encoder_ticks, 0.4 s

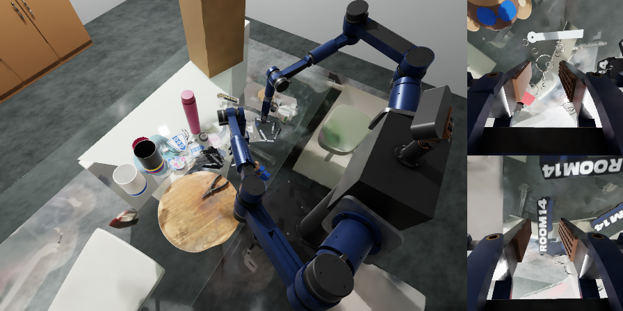R joints -8 54 -81 -87 -69 39, 499 -271 18, 1 0 -100, -31 95 0, 35. L joints 0 104 -18 79 -76 -2, 489 13 22, 2 0 -100, 68 73 1, 36. Camera 169 532 1066, 28 -42 -86, -83 -56 0
1953,2660,1129,1057,1261,2493,35,2053,3235,1849,2942,1182,2025,36

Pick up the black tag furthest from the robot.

1945,2666,1135,1052,1266,2495,35,2060,3243,1861,2944,1186,2030,30
